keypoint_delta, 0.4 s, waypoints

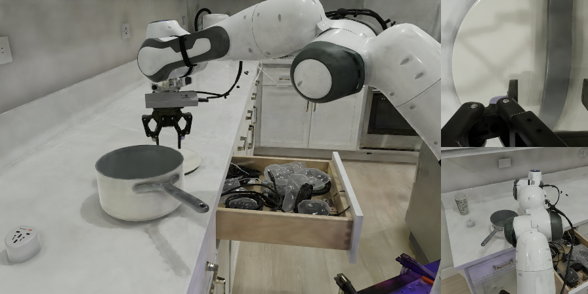R -152 388 992, -1 100 2, -98 0 -20, 55. Camera 449, 0 37 93, 100 0 0

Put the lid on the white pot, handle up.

R495533506491501497499499508
